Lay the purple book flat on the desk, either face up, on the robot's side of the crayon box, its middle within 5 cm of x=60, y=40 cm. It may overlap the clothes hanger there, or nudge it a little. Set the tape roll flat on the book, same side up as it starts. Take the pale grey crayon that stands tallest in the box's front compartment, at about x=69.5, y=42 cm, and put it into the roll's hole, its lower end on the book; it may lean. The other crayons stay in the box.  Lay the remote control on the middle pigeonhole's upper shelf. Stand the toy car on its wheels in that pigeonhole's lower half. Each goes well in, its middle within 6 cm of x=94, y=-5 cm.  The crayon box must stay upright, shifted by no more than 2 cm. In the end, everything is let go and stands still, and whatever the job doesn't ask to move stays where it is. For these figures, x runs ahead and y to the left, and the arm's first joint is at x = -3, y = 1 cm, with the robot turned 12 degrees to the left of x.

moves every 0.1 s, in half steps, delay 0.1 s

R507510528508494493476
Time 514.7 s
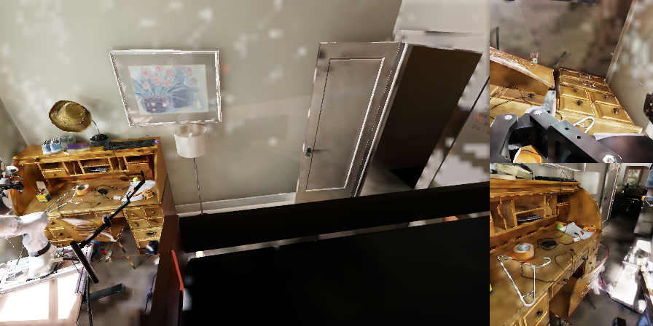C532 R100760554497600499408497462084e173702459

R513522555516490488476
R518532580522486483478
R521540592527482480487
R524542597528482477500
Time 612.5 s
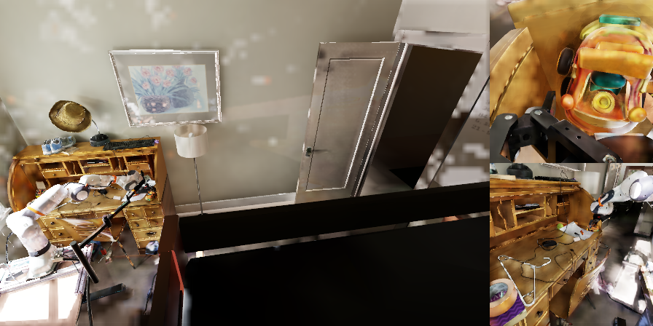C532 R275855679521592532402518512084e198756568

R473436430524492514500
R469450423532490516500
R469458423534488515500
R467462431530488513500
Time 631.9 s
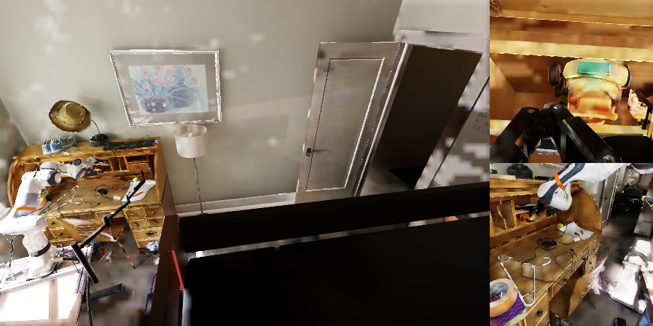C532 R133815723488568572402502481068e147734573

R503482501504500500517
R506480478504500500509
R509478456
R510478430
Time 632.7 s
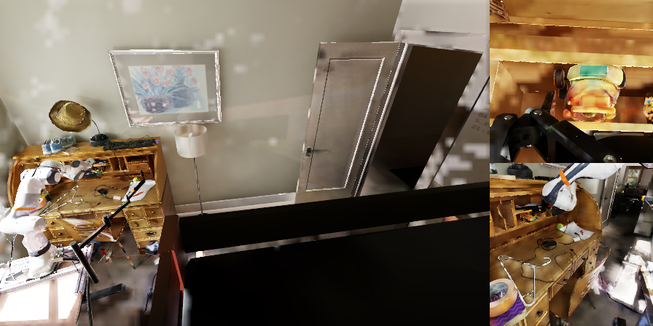C532 R135812714488567573402502482084e152726568

R505482437
R505484444
R506486450
R506486458
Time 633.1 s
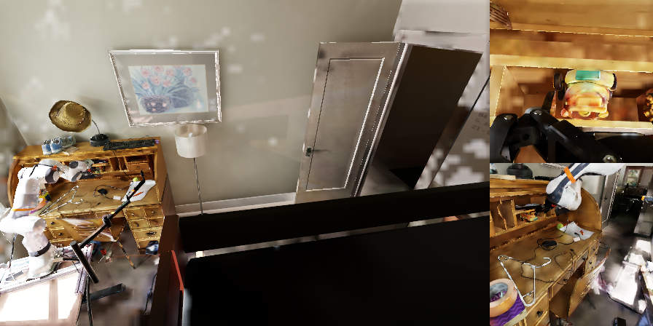C532 R136811708487567573402502481084e154721565

R505486460
R506486462
R505486465
R505488472
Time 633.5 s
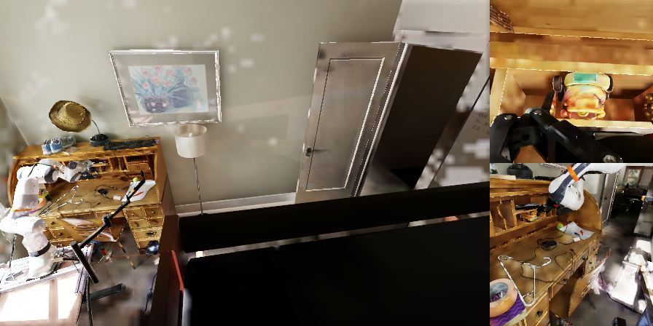C532 R136810705487568573402502481084e155718563

R504490479
R504490484
R504490486
R504490486
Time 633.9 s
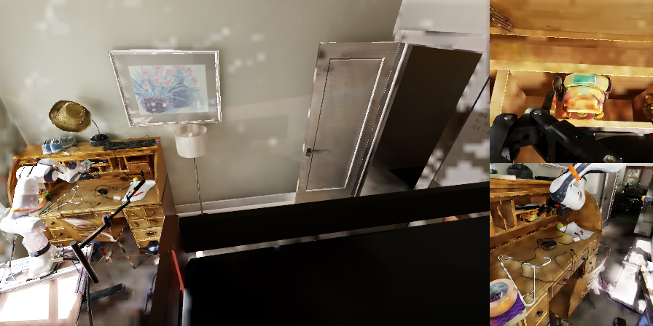C532 R136810704487568573402502481084e155717562

R502492487
R501494490
R500496496
hold
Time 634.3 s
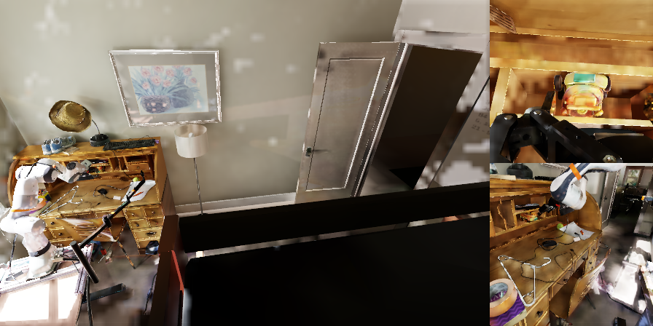C532 R136809702488567573402503481084e156716561

hold
hold
hold
hold
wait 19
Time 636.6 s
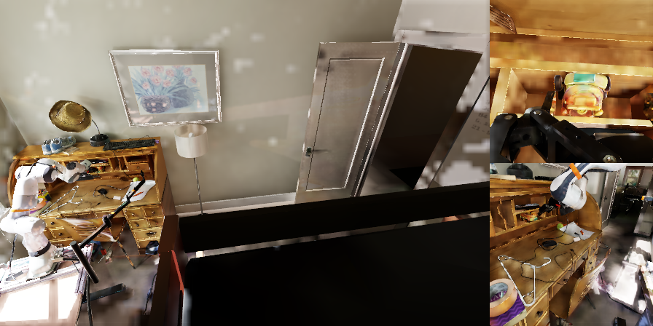C532 R136809702488567573402503481084e156716561

hold
hold
hold
hold
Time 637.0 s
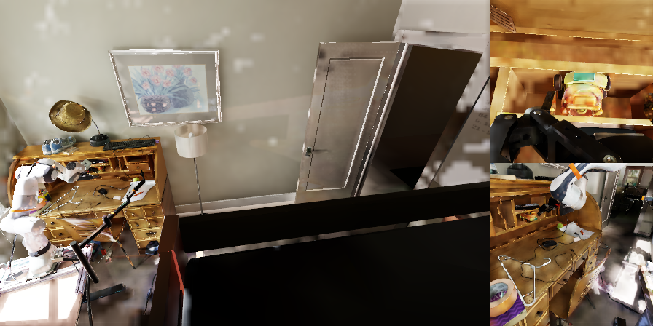C532 R136809702488567573402503481084e156716561

done
